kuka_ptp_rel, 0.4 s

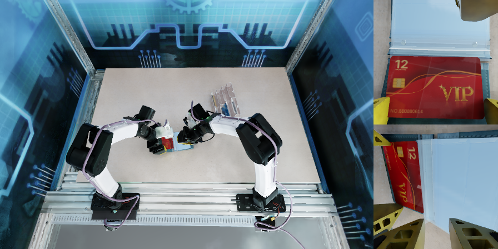R joints 39 114 67 -20 -34 36, 269 32 34, -10 64 -76, 14 -75 -65, 22. L joints -22 97 48 -24 24 54, 279 124 23, 10 -46 -88, -98 -19 -1, 84. Camera -159 -6 953, 50 1 -87, 1 -100 -1

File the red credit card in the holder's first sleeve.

R: PTP_REL {A1 -0.69, A2 -1.45, A3 -1.36, A4 -0.01, A5 0.03, A6 0.16}
R: GRIP(22.0)
L: PTP_REL {A1 6.00, A2 -3.74, A3 1.07, A4 -7.83, A5 1.31, A6 6.98}
L: GRIP(73.5)
